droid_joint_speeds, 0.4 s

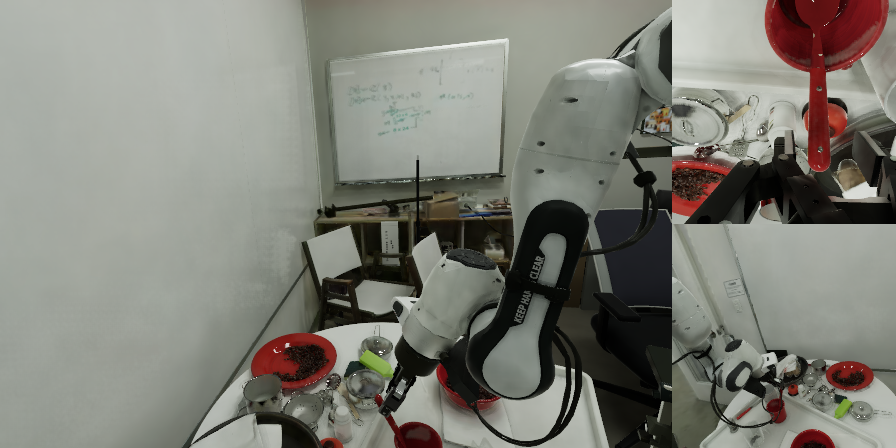R joints 7 45 0 -123 -1 192 2, 630 86 161, 42 6 -91, -14 99 1, 44. Camera 403 565 661, 54 -80 -25, -84 -54 -7

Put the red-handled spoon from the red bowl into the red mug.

[0.02, -0.43, -0.02, -0.28, 0.01, -0.15, 0.00, 0.00]
